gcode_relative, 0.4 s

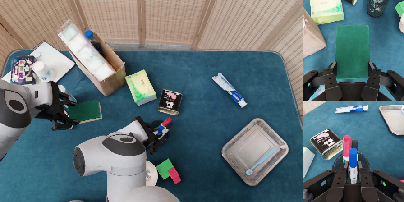R 319 -35 128, 39 -59 -70, -83 -56 1, 16. L 363 260 177, 12 -45 -88, -96 -27 0, 54. Camera 161 -7 865, 36 -1 -93, 4 -100 2

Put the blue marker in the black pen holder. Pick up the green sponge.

T1 G91 G1 X-0.5 Y-0.8 Z-0.9 A-0.2 B-0.1 C0.1 S3.3
T2 G91 G1 X0.0 Y0.0 Z0.0 A0.0 B0.0 C0.0 S14.0
